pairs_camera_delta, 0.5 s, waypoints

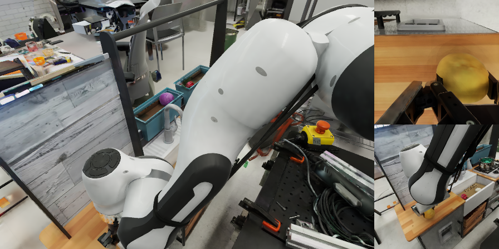R -176 322 616, -5 74 67, -56 54 -63, 54. Camera 686, 0 -76 -65

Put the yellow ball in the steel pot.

position x=+81 y=-170 z=+11 rotation rx=-0.7 ry=+5.1 rz=+3.4 grip=-40
